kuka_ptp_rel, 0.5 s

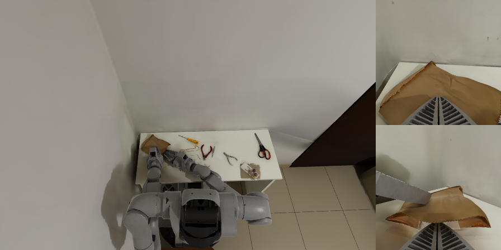R joints -83 -20 -47 -94 13 -3 10, 462 214 17, 53 81 -24, 84 -55 0, 0. L joints 120 -3 -1 -142 -2 47 9, 473 273 44, 84 14 -52, 16 -99 0, 0. Camera -190 46 1340, 55 1 -83, 3 -100 1

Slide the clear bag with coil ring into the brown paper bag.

R: PTP_REL {A1 0.55, A2 0.74, A3 -0.16, A4 0.76, A5 -0.10, A6 -0.13, A7 0.00}
